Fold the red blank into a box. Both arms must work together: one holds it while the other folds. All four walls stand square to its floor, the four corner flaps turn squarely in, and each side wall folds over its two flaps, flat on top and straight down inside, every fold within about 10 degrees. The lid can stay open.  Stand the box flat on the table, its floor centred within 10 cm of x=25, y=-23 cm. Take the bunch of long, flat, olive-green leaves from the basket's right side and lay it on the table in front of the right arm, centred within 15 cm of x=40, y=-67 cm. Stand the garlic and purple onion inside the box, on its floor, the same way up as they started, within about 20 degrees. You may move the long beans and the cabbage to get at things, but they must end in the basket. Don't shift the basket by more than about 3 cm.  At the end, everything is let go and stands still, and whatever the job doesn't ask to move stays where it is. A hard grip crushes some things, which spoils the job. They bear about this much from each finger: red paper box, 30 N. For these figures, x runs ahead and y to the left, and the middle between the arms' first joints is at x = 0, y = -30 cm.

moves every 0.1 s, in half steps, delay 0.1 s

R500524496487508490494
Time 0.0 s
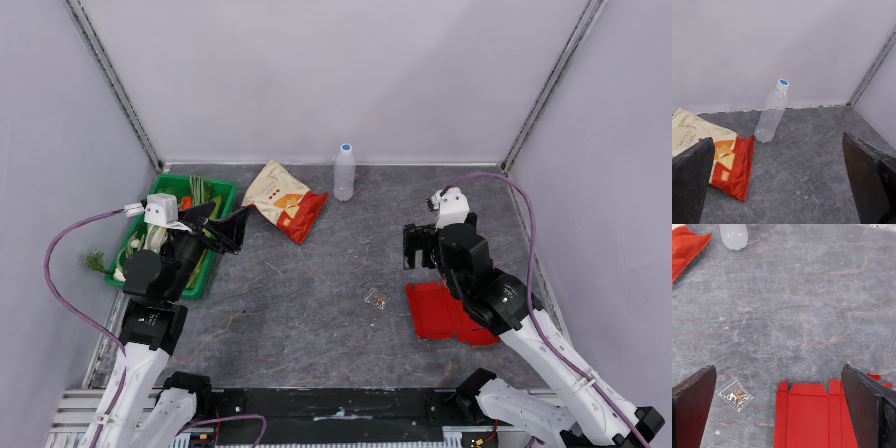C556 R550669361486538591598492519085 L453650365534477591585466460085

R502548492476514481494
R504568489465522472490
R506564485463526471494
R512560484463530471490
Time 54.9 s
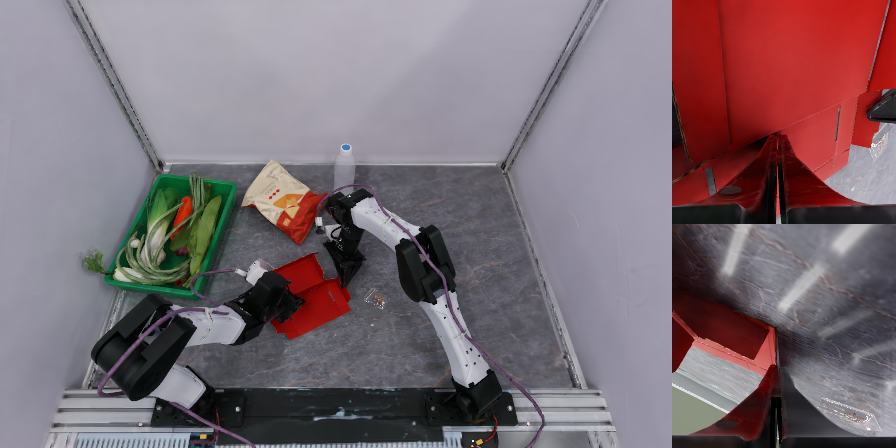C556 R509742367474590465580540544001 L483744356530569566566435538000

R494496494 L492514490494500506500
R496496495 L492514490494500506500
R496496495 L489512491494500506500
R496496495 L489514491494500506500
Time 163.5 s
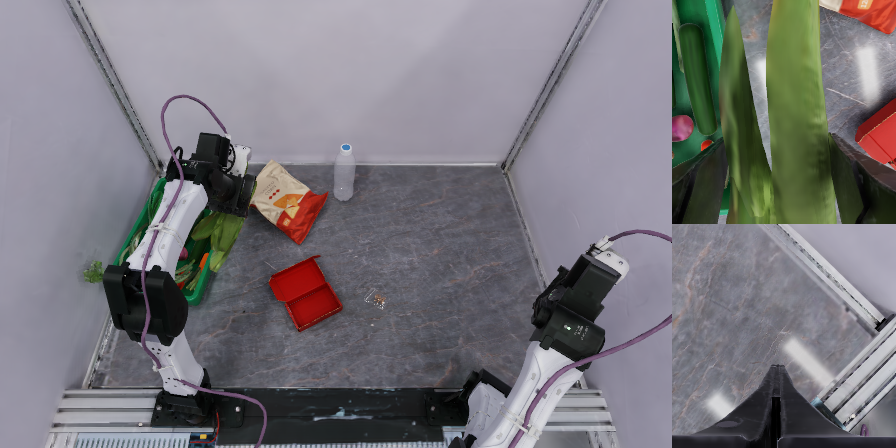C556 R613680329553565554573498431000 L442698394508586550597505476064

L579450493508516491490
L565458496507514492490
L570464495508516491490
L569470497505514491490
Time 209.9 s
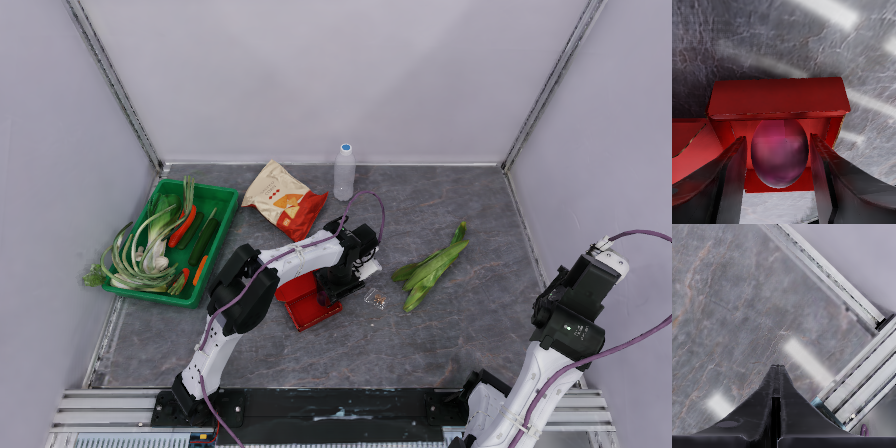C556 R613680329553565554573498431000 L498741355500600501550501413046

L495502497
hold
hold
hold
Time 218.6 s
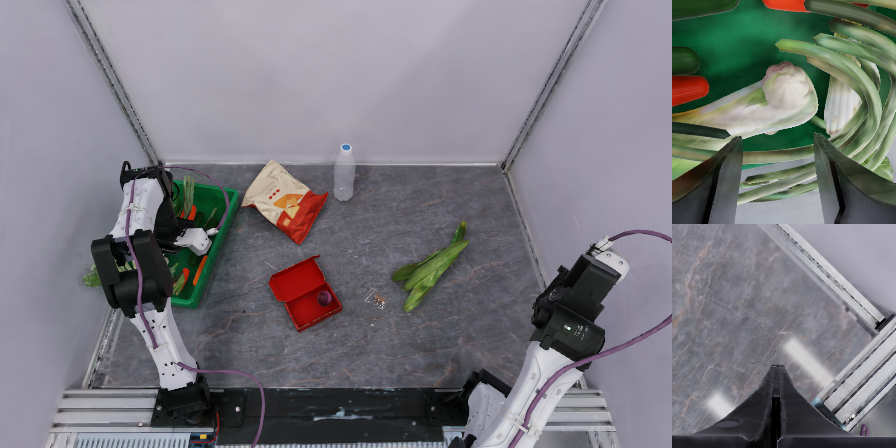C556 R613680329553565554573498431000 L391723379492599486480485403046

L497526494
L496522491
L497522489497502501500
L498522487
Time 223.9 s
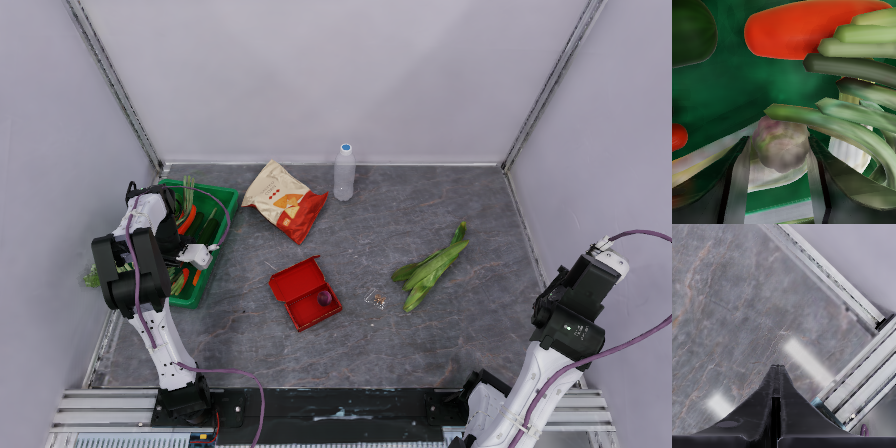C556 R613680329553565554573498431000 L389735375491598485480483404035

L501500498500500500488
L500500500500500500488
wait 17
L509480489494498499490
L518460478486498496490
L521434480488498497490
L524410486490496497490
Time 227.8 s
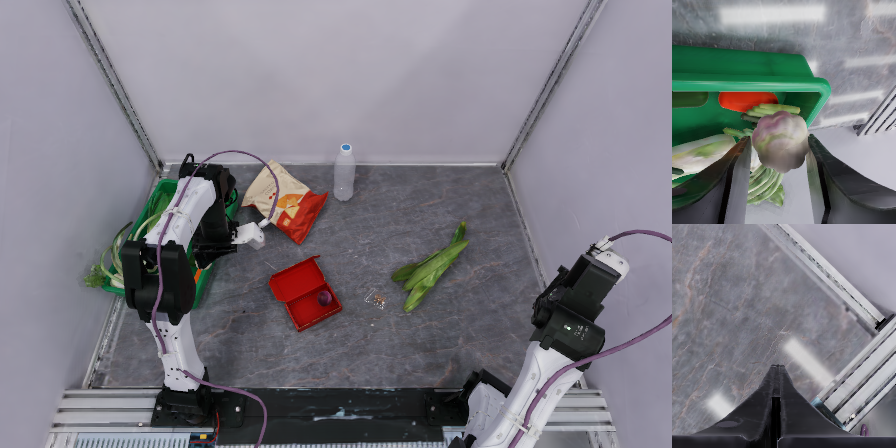C556 R613680329553565554573498431000 L427715365497597476516477404035

L599482477517470494490
L602482477518470492490
L599482477518472492490
L602484477517472491490
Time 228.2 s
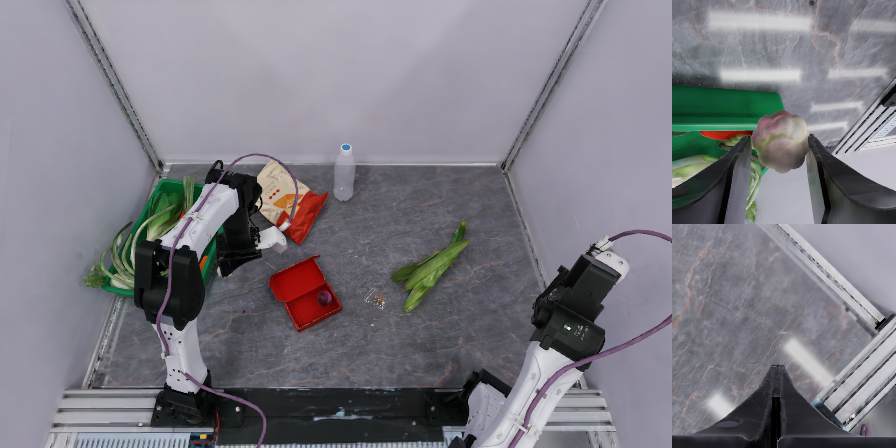C556 R613680329553565554573498431000 L440717361498597477526478406035

L604484478517472491490
L601484478517470491490
L602488477515470490490
L603490475513470489490
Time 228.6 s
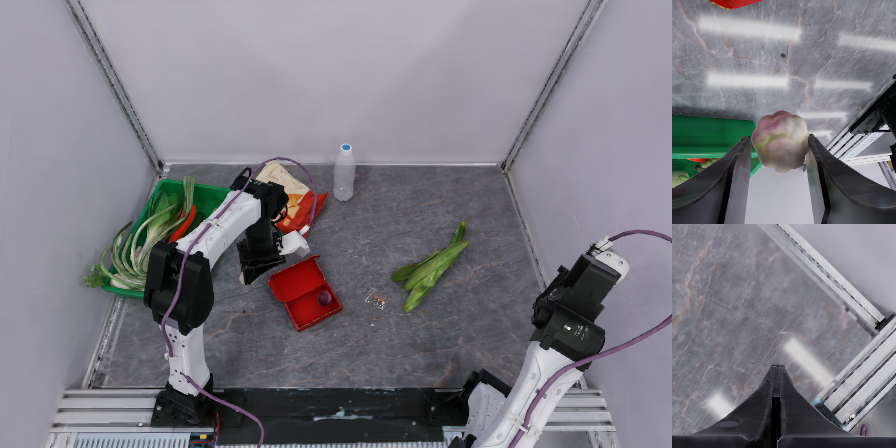C556 R613680329553565554573498431000 L453718357499598478535480408035

L601492478513472489490
L605494476511472490490
L601496478511472490490
L596498480508474491490
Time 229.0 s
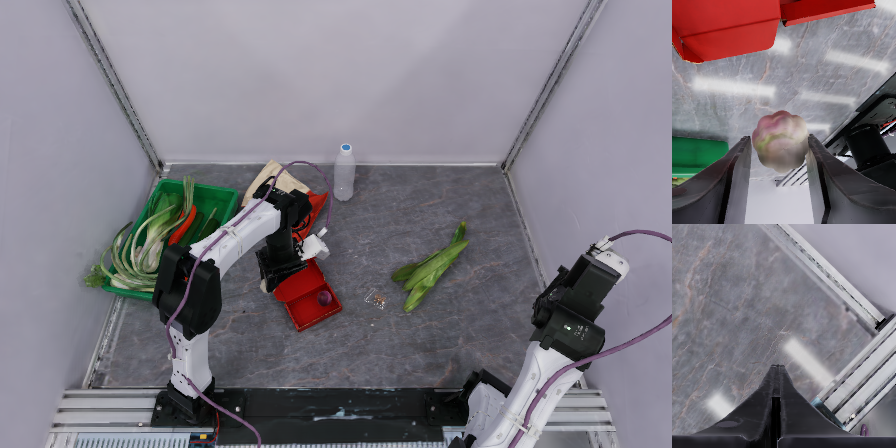C556 R613680329553565554573498431000 L466719352501598481543482412035

L581496490508478491490
L570492495509484489490
L564486501512490488490
L562484502513496487490
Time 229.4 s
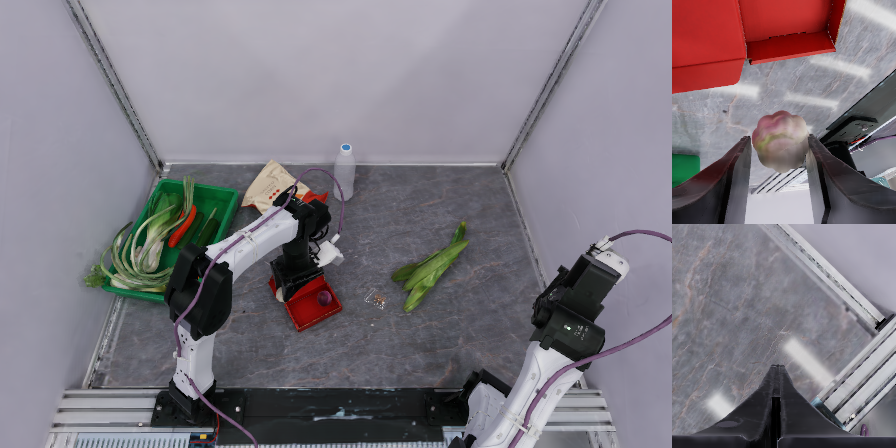C556 R613680329553565554573498431000 L474722348501598480550482416035

L560482501513498487490
L555484502510498487490
L549482503510498487490
L548482505510498487490
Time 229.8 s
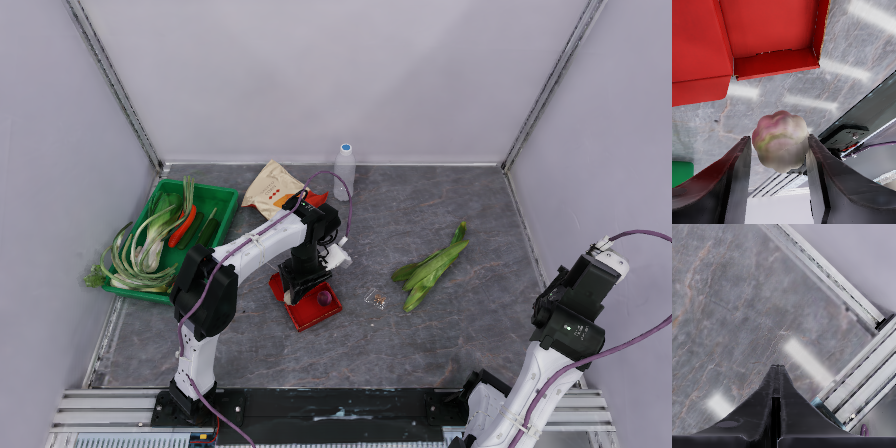C556 R613680329553565554573498431000 L479722347501598480550482415034

L546482504510500487490
L547480502510500487490
L544480505510500487490
L538480506510500487490
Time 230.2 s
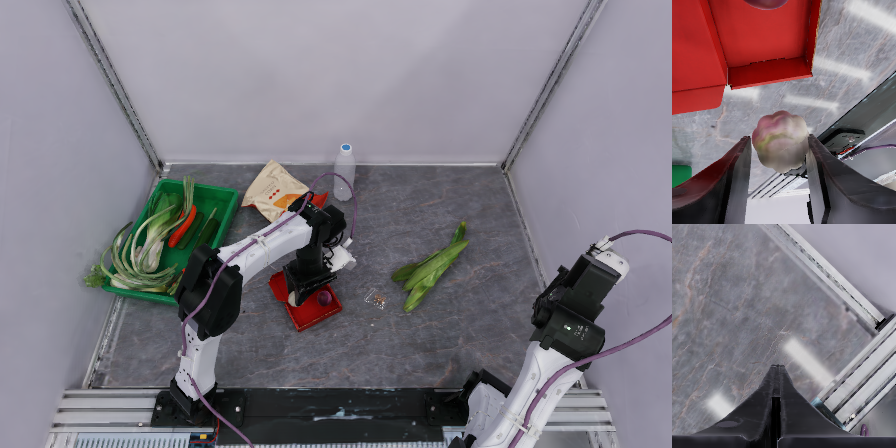C556 R613680329553565554573498431000 L481723346501598480550483415034

L533478508511498486490
L530478508511498486490
L530478508511498486490
L528478507510498487490
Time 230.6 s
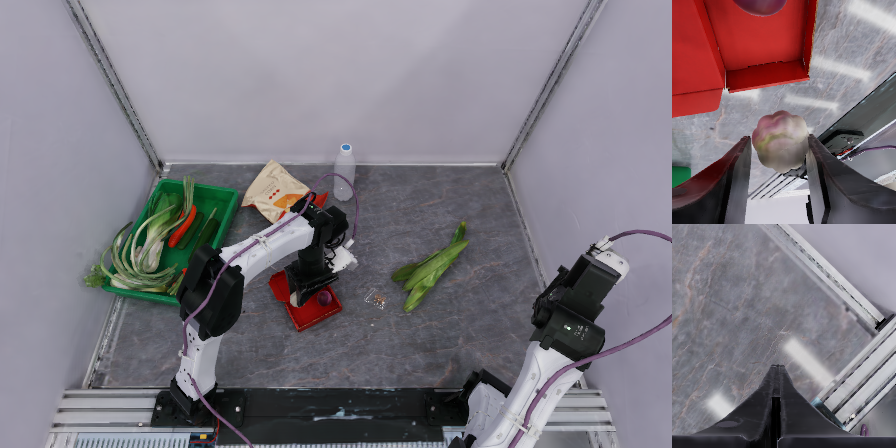C556 R613680329553565554573498431000 L482723346501598480550483415034

L526478506509500489490
L520478505508500491490
L510482503505500491490
L502488501
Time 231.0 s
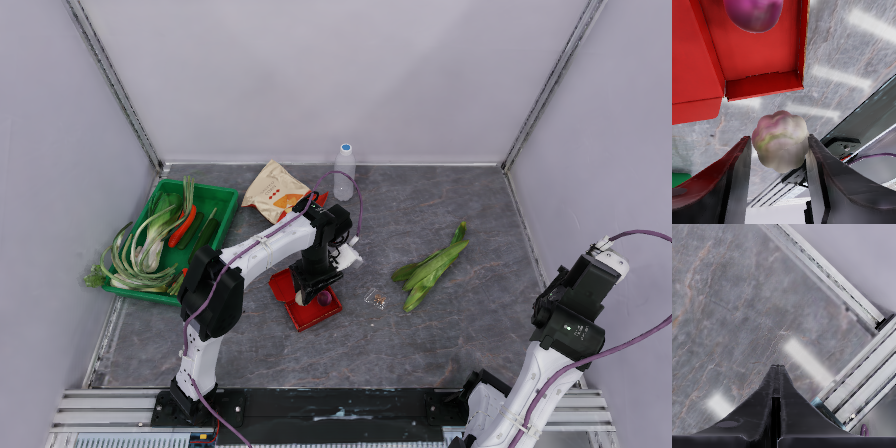C556 R613680329553565554573498431000 L486722347505598483549483415034

L497488501
L497492501
L496498500
L497502498
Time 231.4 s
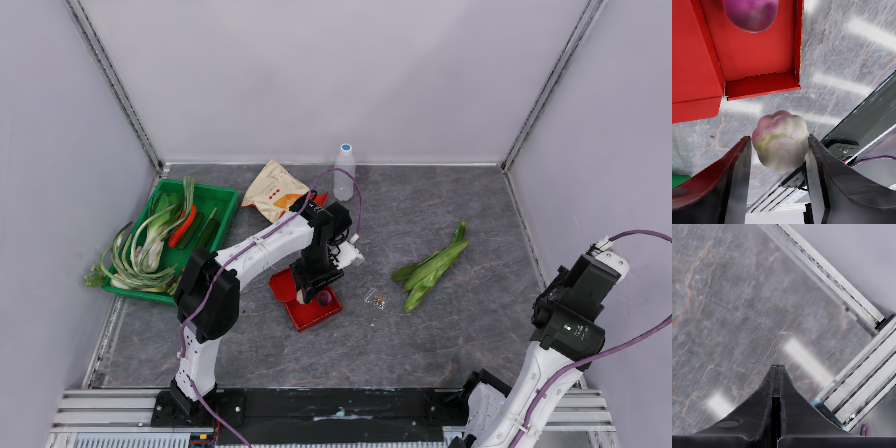C556 R613680329553565554573498431000 L486720347507599485549483414034

L497504498
L497504498
L497504498
L497504498
L497504498
L497504498
L497504498
L497504498
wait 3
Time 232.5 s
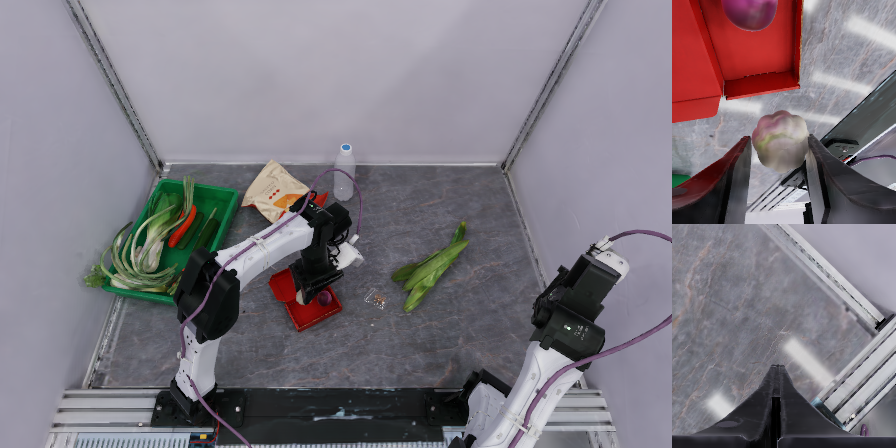C556 R613680329553565554573498431000 L486720347507598484549483414034

hold
L508522510504502498490
L513542517508504495490
L515542518508504495490
L513546517506504497490
L511544516504504498490
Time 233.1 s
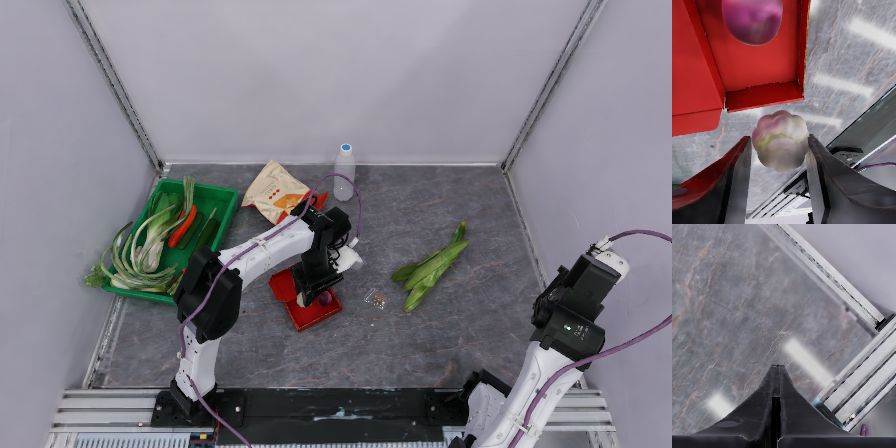C556 R613680329553565554573498431000 L486725347508599485548483414034

L507548511
L505540508
L503540506
L501538505498502503490
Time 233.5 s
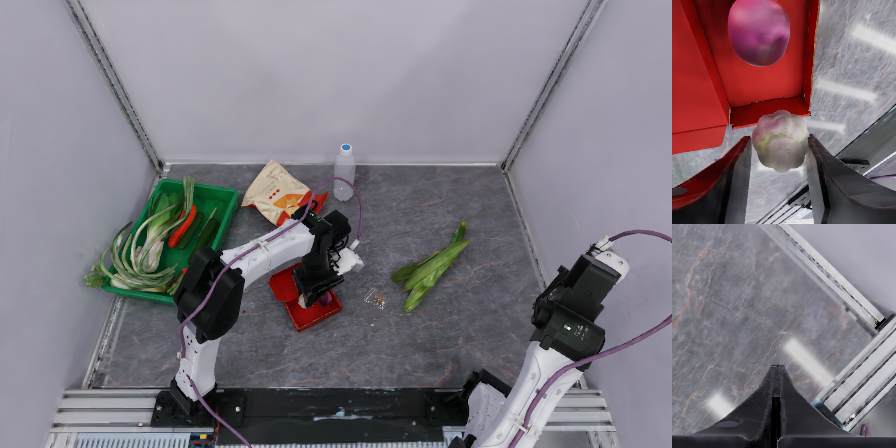C556 R613680329553565554573498431000 L487728348509599487547484413034

L501540503497502505490
L499540502497502505490
L499536502497502505490
L497536501496502507490
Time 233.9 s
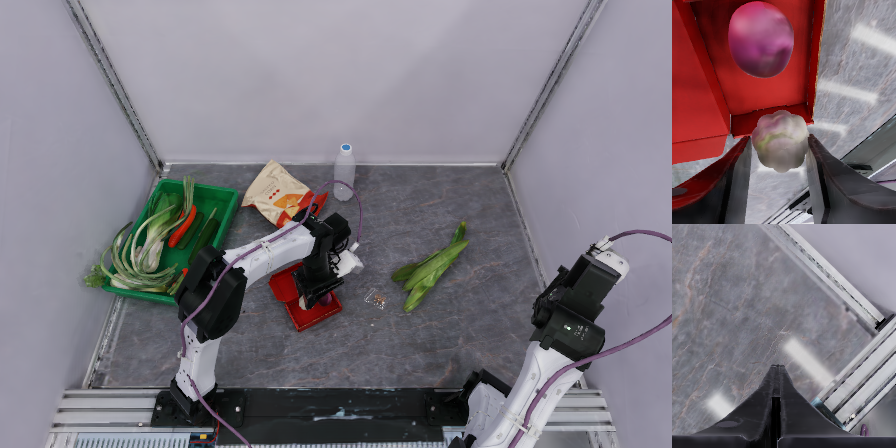C556 R613680329553565554573498431000 L487731348509599486547484413034

L497534501496502507490
L497532501497502505490
L496530500497502505490
L499524502
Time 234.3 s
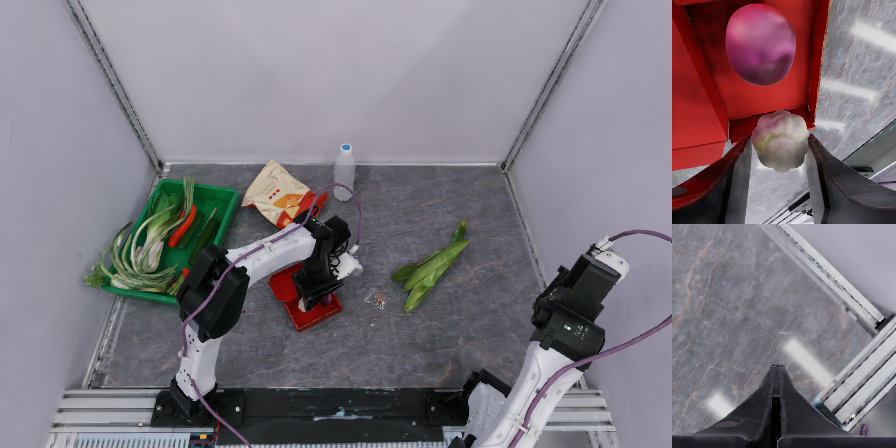C556 R613680329553565554573498431000 L486733347508599485548483414034

L501520503
L500520504
L501520503
L499518502
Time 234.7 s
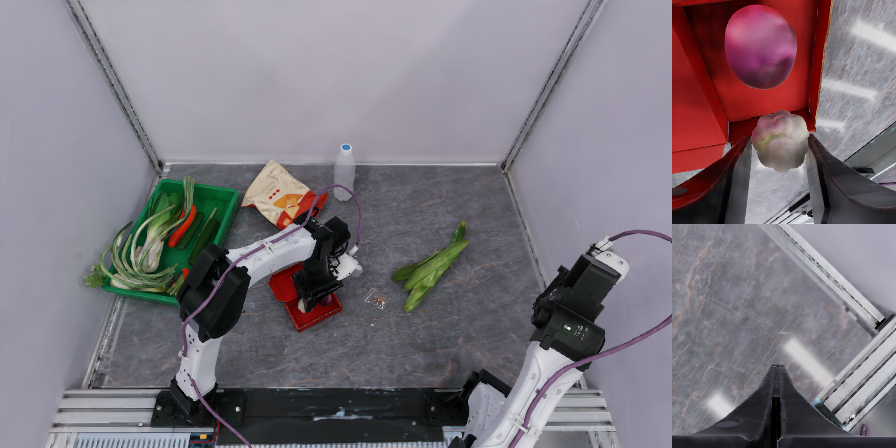C556 R613680329553565554573498431000 L486734347508599485547483414034

L499512502
L499504502
hold
hold
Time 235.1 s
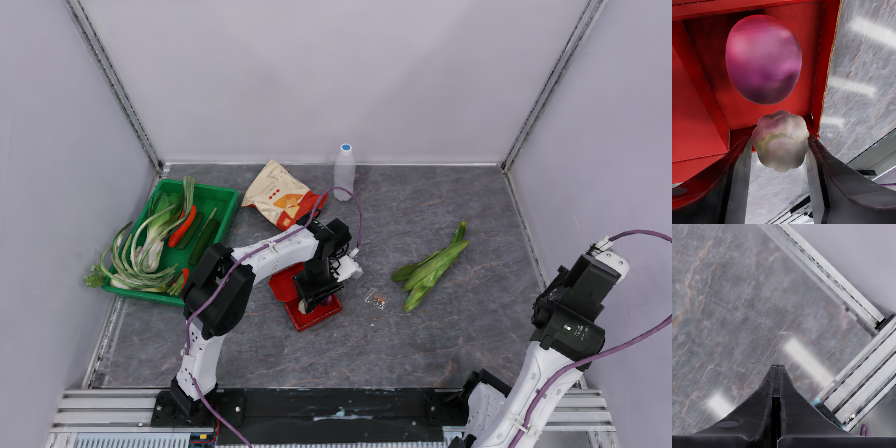C556 R613680329553565554573498431000 L486736347507598484547483414034

L499498502502500501507
hold
hold
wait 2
L499498502500500500514
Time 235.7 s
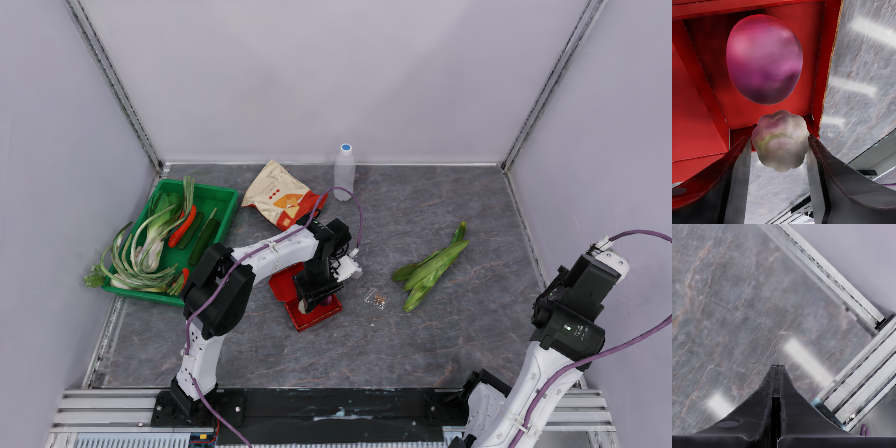C556 R613680329553565554573498431000 L486736347506599484547483414035

hold
hold
L501498498498500499491
L503498499498500499490
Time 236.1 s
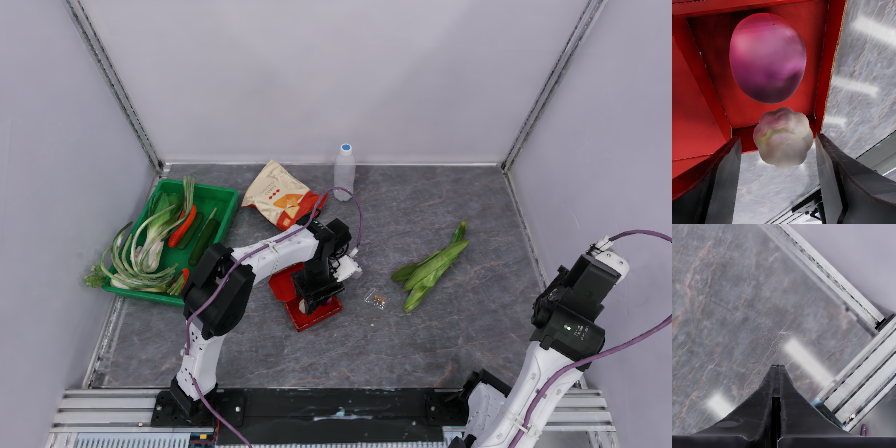C556 R613680329553565554573498431000 L486736348506599485547484413047

L501498498498500499492
hold
hold
hold
L503500499498500499511
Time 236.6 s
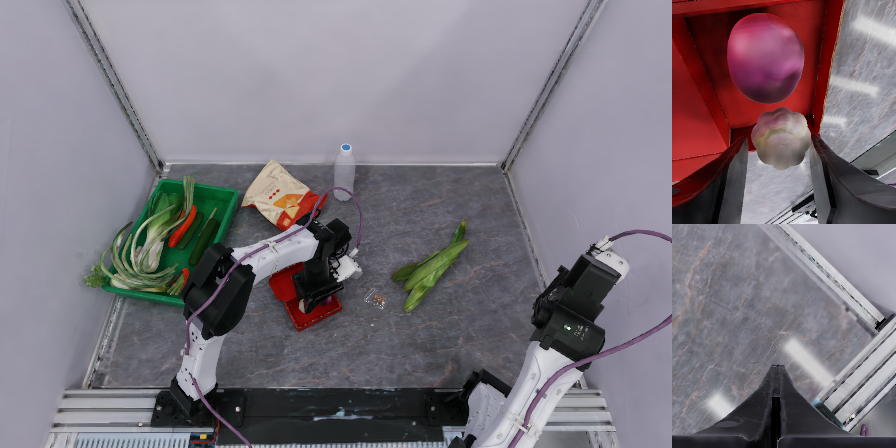C556 R613680329553565554573498431000 L486736348506599485547484413039

L504500500500500500511
L504500500501500498509
hold
hold
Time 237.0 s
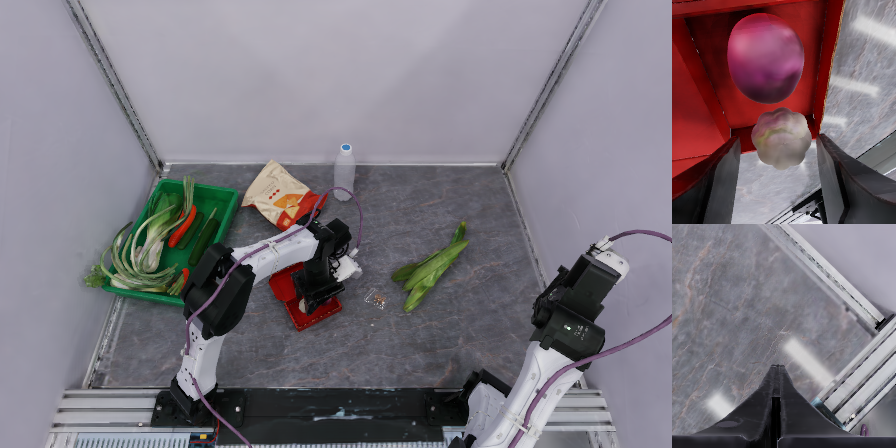C556 R613680329553565554573498431000 L486736348506599485547484413049

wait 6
L489470496495500504500
L480440491490502508500
L477422512500504507500
L472418528510506506500
L442430519518510508500
L415434510527512514500
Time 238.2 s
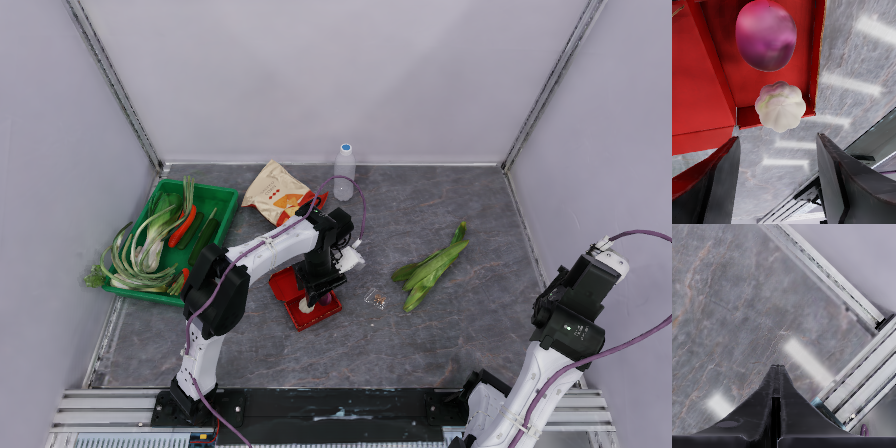C556 R613680329553565554573498431000 L487727350506599486545485412049

L420444502523512512500
L411452489522516510500
L408464483518520508500
L406480479513520510500
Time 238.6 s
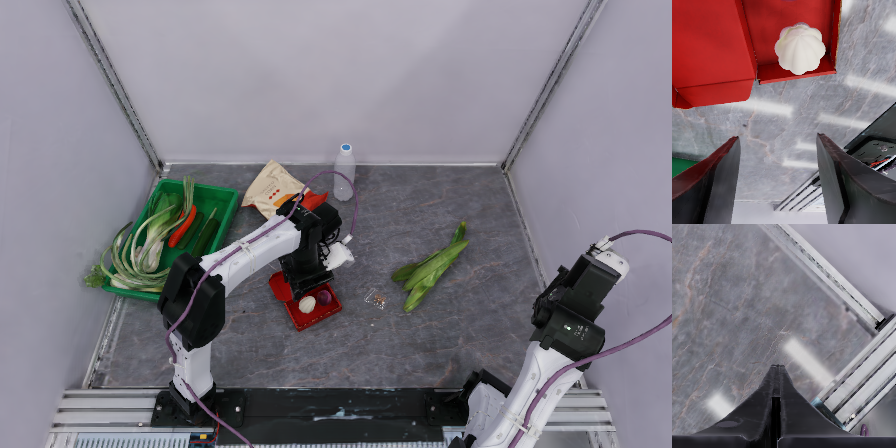C556 R613680329553565554573498431000 L478719350504600495540494409049

L402482489512518507492
L404484501512518503492
L397492502510518503494
L392498501507518504491
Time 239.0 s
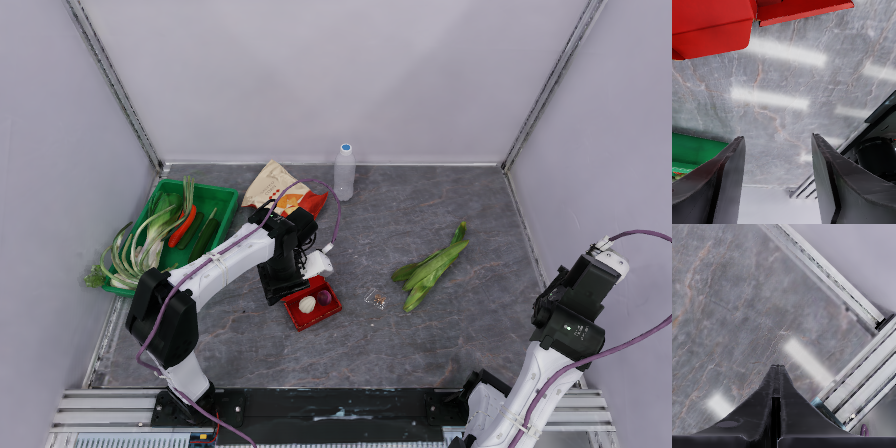C556 R613680329553565554573498431000 L464717346502600497533497406043

L395500501507520504491
L396504499505520503493
L418504501505518503500
L418502501505518503491
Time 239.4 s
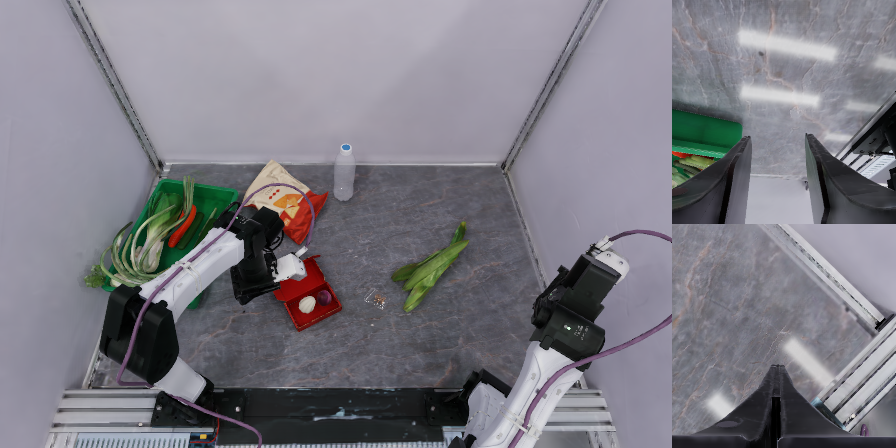C556 R613680329553565554573498431000 L449717346502600498529497404034

L415504499505520503491
L401506495504520505494
L420504494504516505500
L421504495504518505491
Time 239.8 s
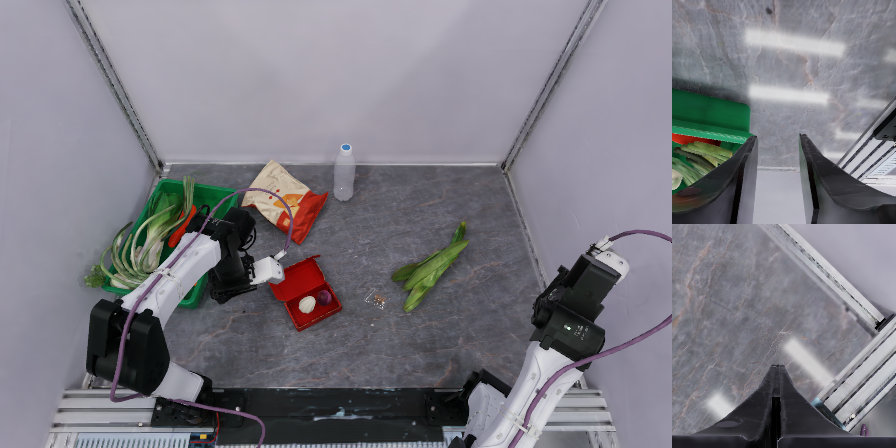C556 R613680329553565554573498431000 L437718345503600498524498403026

L417506495504520505491
L400510492504518505493
L419506492504516505500
L422504494504518505492
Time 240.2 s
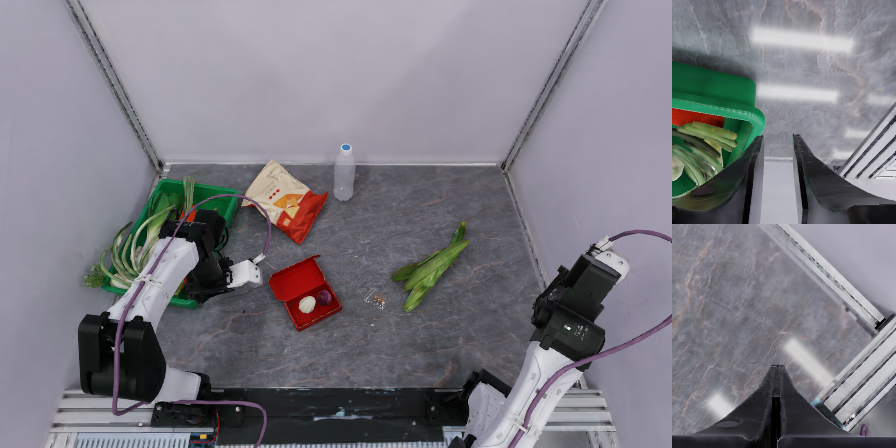C556 R613680329553565554573498431000 L425719345503600499520499402017

L420506494501518505492
L407508492501516505495
L423508489501514505500
L436508486500508504492
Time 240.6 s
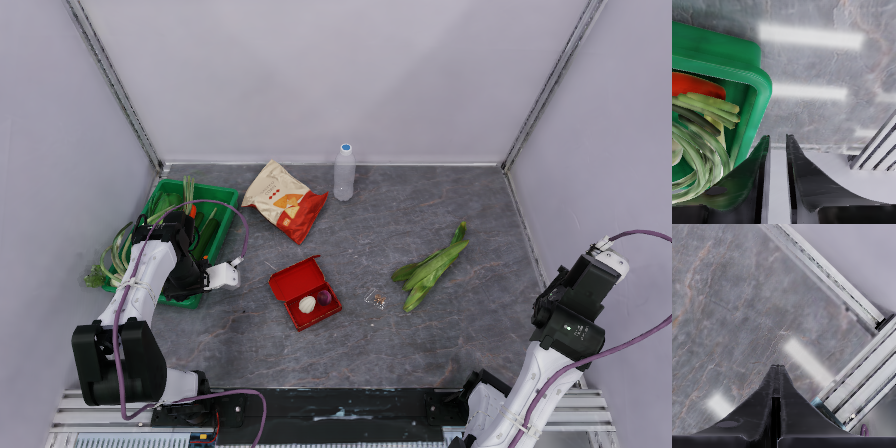C556 R613680329553565554573498431000 L414719345503600500516500401009

L445508484500502504491
L446506482500496504500
L453508481497494505500
L464508483497496505500
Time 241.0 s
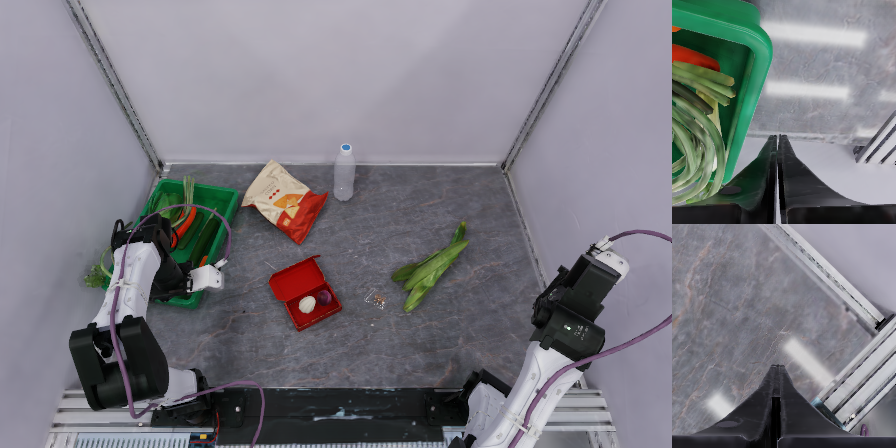C556 R613680329553565554573498431000 L405720344503600501517501402000

L470508484495496504500
L471508483495496504500
L471508483495496504500
L472510484495496504500
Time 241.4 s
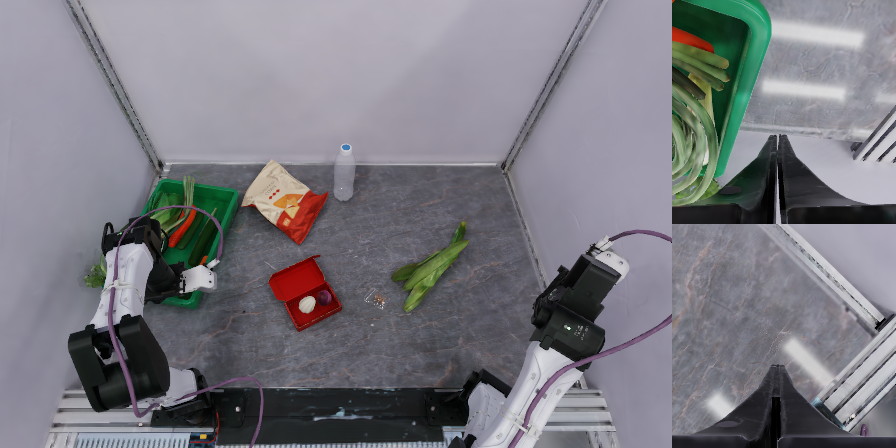C556 R613680329553565554573498431000 L402720343503600502520501402000

L471510485495496504500
L478510487494496503500
L482510487494498503500
L487508490494500503500
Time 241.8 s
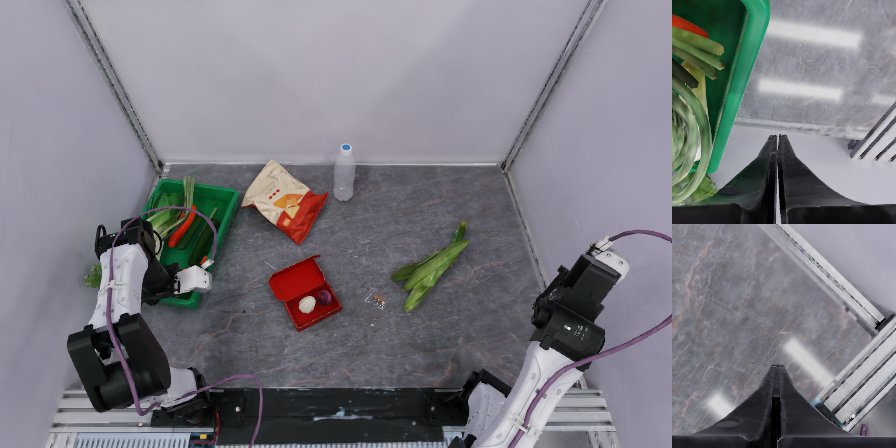C556 R613680329553565554573498431000 L399720342503600502522501402000

L487506490
L489506491
L489504491
L491504492
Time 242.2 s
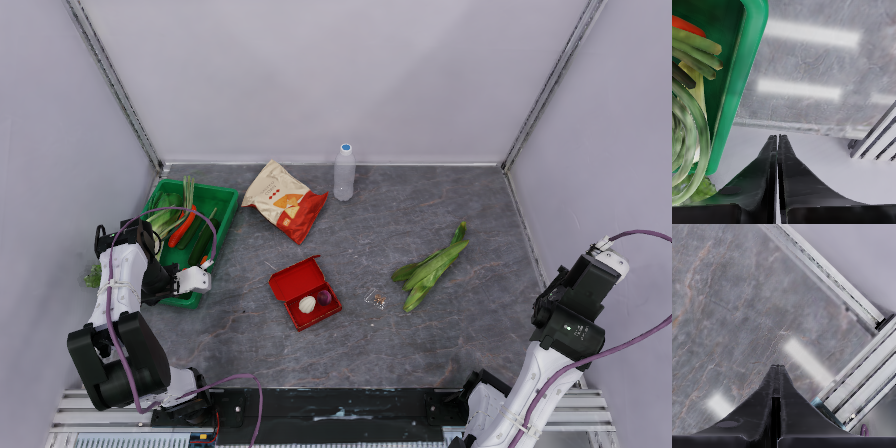C556 R613680329553565554573498431000 L399720341503600501522500402000

L492504493
L497504494
L500502496
L502504497
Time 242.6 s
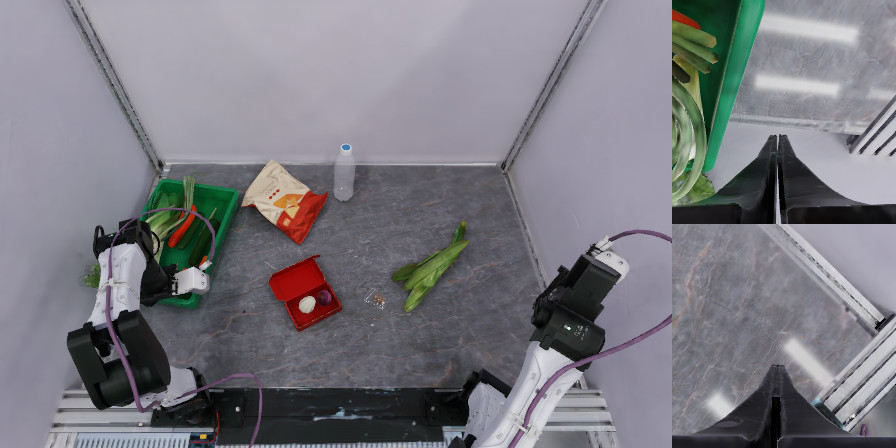C556 R613680329553565554573498431000 L398720341501600500522499402000

L502502497
L502502497
hold
hold
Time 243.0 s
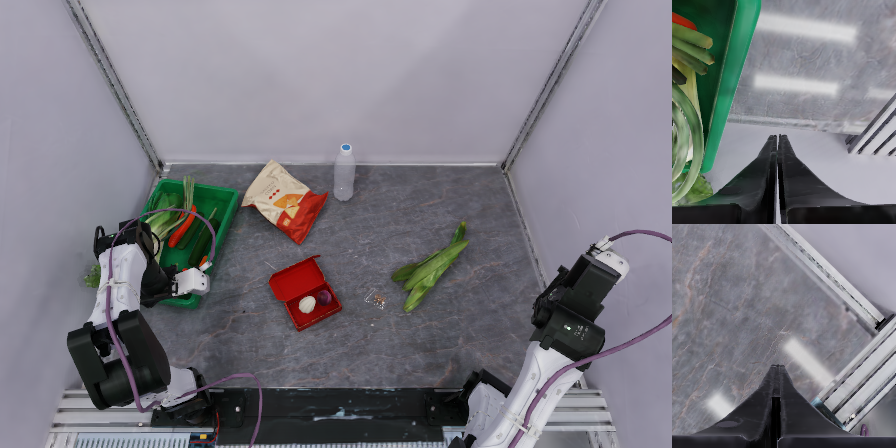C556 R613680329553565554573498431000 L398721340501600499522499402000

hold
L496526514508500502500
L491552527513500505500
L490552529514500504500
L493552524510498503500
L494548518506498501500
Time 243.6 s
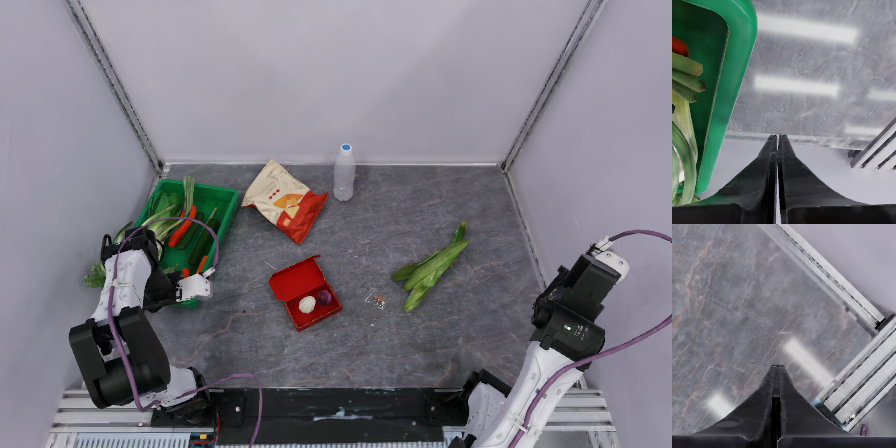C556 R613680329553565554573498431000 L398728341501600500522500402000

L499548506502498501500
L500540507498498499500
L500526516
L499514525
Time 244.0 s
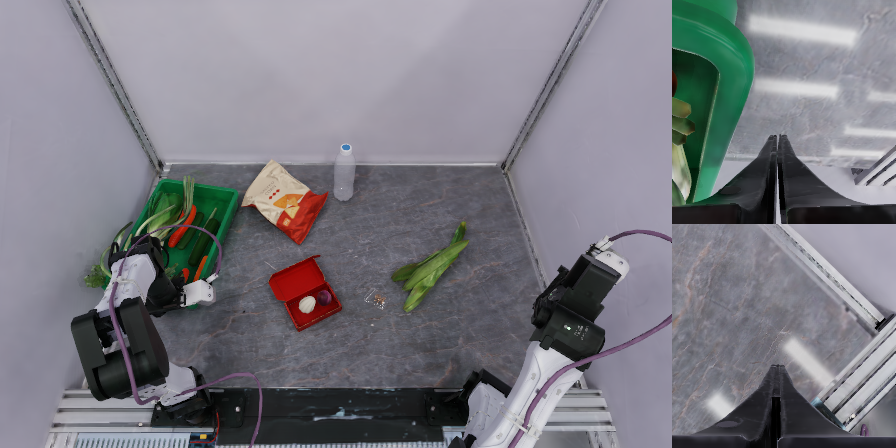C556 R613680329553565554573498431000 L398735340502600499522498402000

L500506528
L502500529
L500496532
L501492538
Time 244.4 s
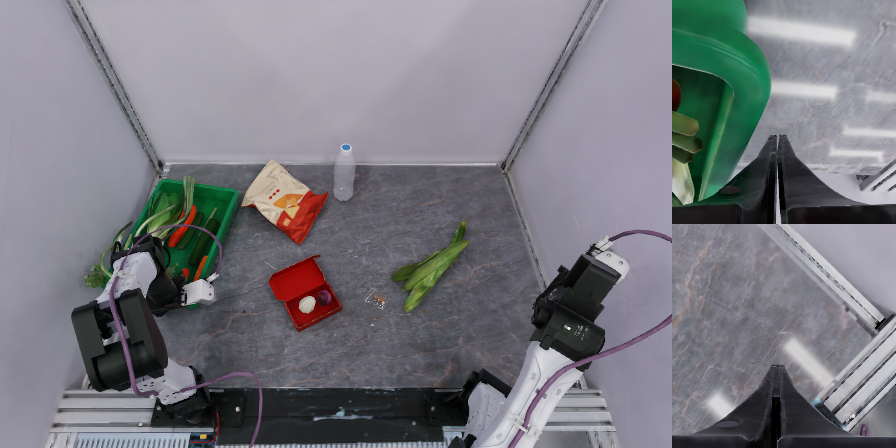C556 R613680329553565554573498431000 L398738342502600497522497403000

L500488544506498501500
L498488538506498501500
L500488539506498501500
L501488542508498502500
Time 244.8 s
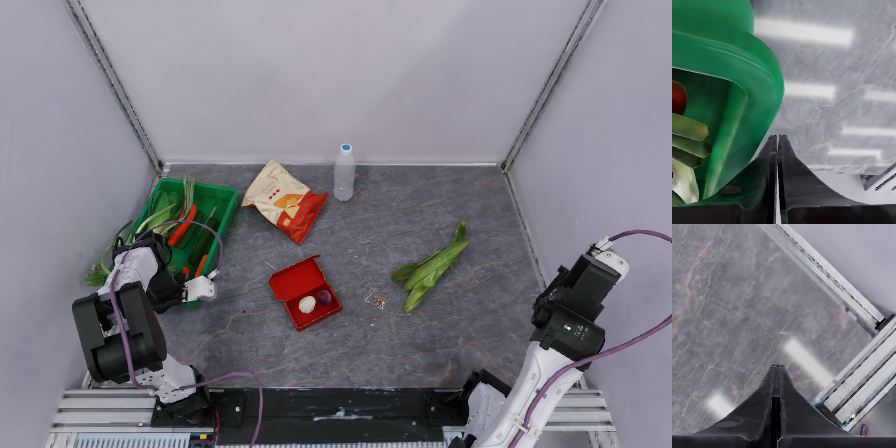C556 R613680329553565554573498431000 L397738344502600496522496403000

L502490540508498502500
L501490538509498501500
L501490531509498501500
L501490531509498501500
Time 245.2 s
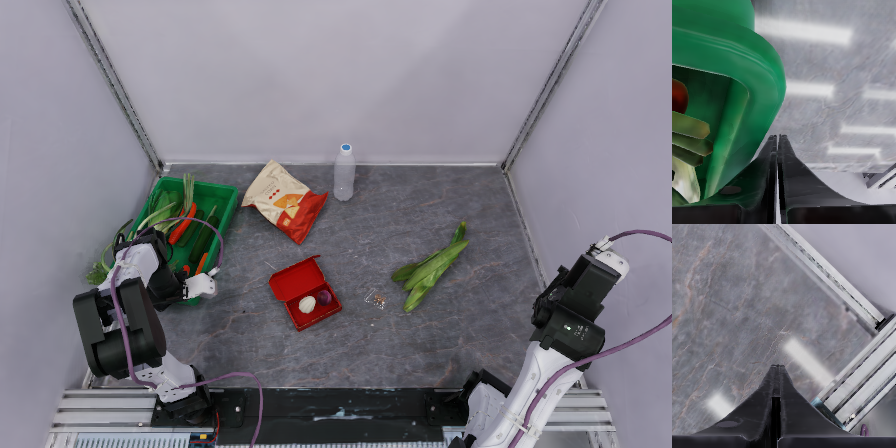C556 R613680329553565554573498431000 L397737345502600495522495403000

L502490529509498501500
L501490531509498501500
L501492526509500501500
L501494522509500501500
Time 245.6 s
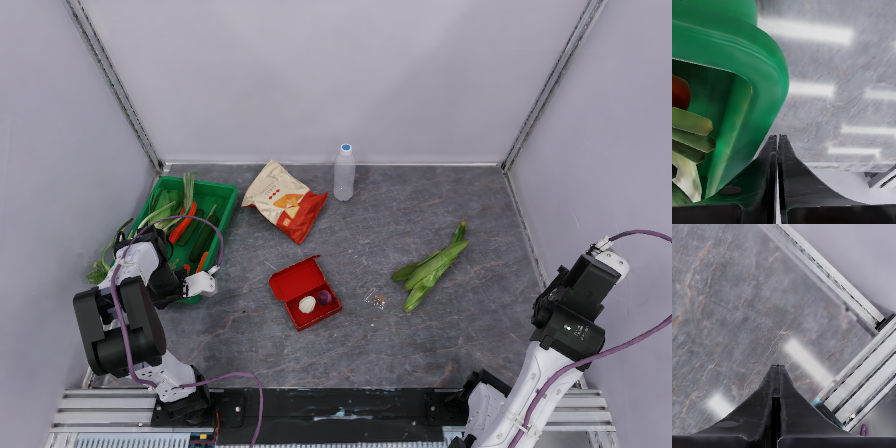C556 R613680329553565554573498431000 L397737347502600496522496403000

L502496513507500500500
L501498510
L502498508
L501498505
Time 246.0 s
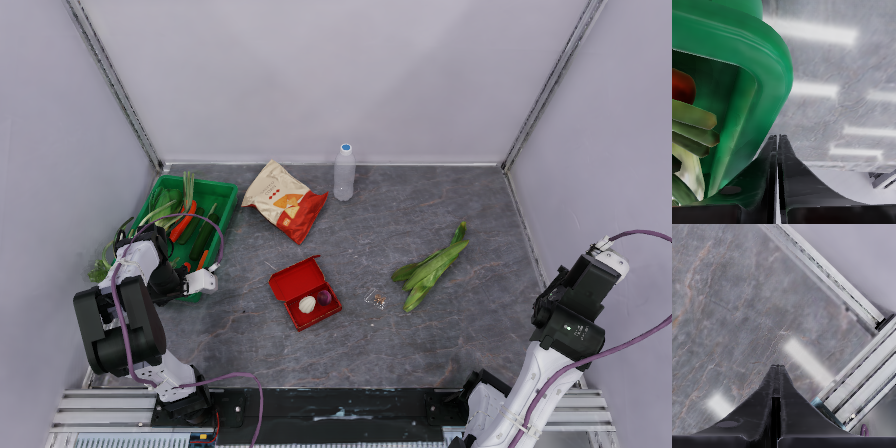C556 R613680329553565554573498431000 L397737348501600498523498403000

L501498505
hold
hold
hold
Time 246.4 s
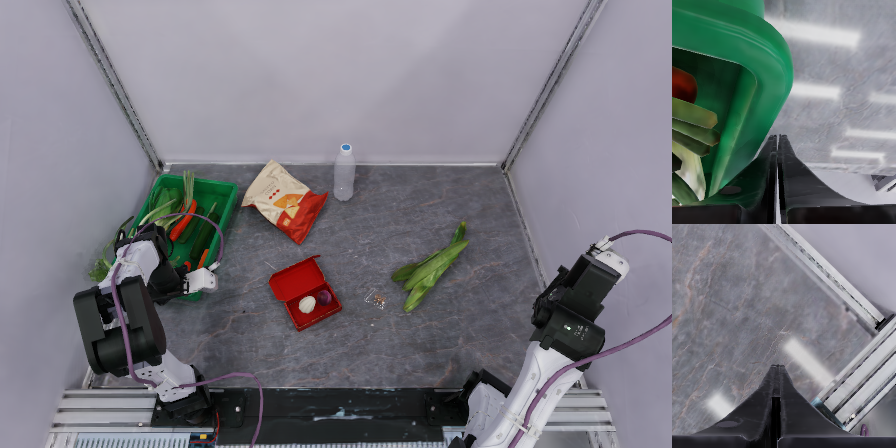C556 R613680329553565554573498431000 L397737349502600500523499403000

hold
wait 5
L500498496
L500500496
L500500496
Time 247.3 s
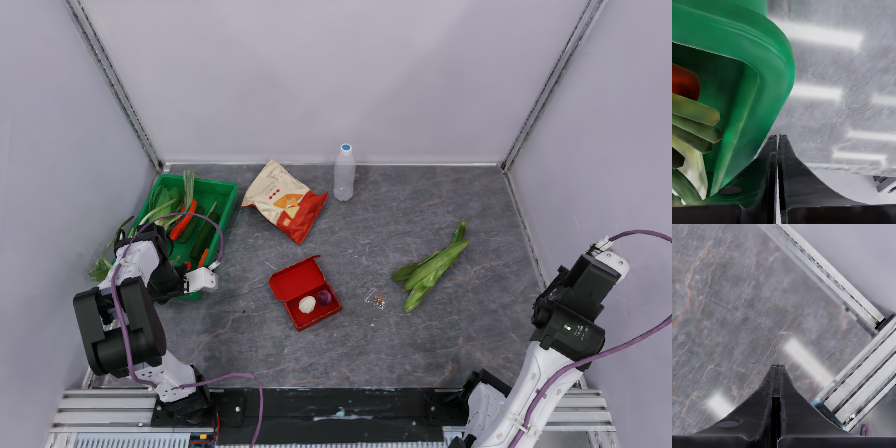C556 R613680329553565554573498431000 L397736349502600501523500403000

L500502496
L500502496
L506492466489500498500
L512482437484500495500
L515476423480500495500
L515452423480498495500
L517436429480498495500
